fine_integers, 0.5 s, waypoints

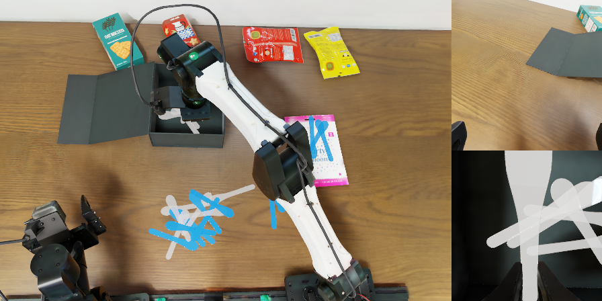R 441 21 70, 7 4 -100, 100 2 7, 11. L 211 304 135, 89 25 -39, 30 -95 8, 90. Camera 31 45 924, 33 -10 -94, -11 -99 7
44099,2062,6982,21844,22229,1249,1091,21122,30381,13505,-24979,-4532,-16707,8960

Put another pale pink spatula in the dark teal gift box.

44184,1432,3175,22304,21944,232,0,21127,30380,13518,-24974,-4524,-16713,8960
